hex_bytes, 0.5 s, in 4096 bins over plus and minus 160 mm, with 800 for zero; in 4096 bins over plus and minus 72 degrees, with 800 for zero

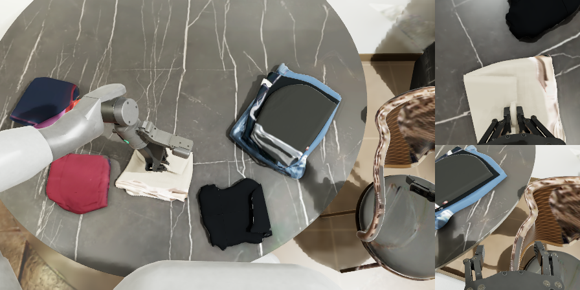R 478 692 208, -25 60 76, 95 1 30, 72. L -148 840 278, 28 94 -18, -26 -11 -96, 10. Camera 880, 0 93 38, 100 0 0

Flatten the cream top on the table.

80080080080080080000087D78C6168278557A0FFF
